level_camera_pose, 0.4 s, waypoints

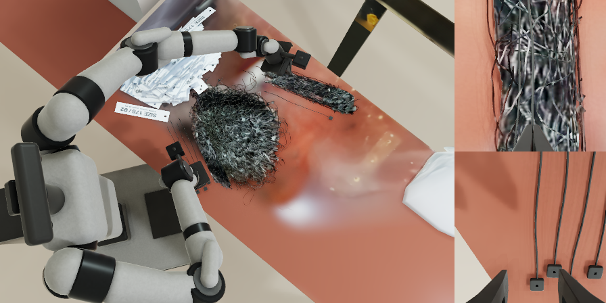R -101 1324 144, 0 100 0, 89 0 45, 29. L 192 1316 483, 50 84 -24, -42 -1 -91, 0. Camera 1368, 0 98 18, 100 0 0
R475831286500600500589500545029 L548829371550584476458499409000

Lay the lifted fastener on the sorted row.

R476837287501600500587499549015 L548833371549584476458499409000
